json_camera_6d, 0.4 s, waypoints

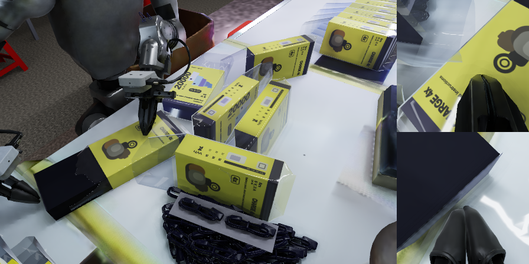R -298 122 498, 68 56 47, -12 71 -69, 0. L -107 -4 556, -9 99 -7, -96 -7 26, 0. Camera 446, -5 -71 -70
{"right": {"position": [-0.298, 0.122, 0.498], "rotation": [0.719, -0.417, -0.555, -0.118, 0.715, -0.689], "gripper": 0.000}, "left": {"position": [-0.107, -0.004, 0.556], "rotation": [-0.256, -0.089, -0.963, -0.962, -0.072, 0.262], "gripper": 0.000}}

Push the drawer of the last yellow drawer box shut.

{"right": {"position": [-0.294, 0.121, 0.497], "rotation": [0.720, -0.414, -0.557, -0.123, 0.714, -0.689], "gripper": 0.000}, "left": {"position": [-0.110, 0.011, 0.578], "rotation": [-0.245, -0.047, -0.968, -0.964, -0.092, 0.248], "gripper": 0.000}}
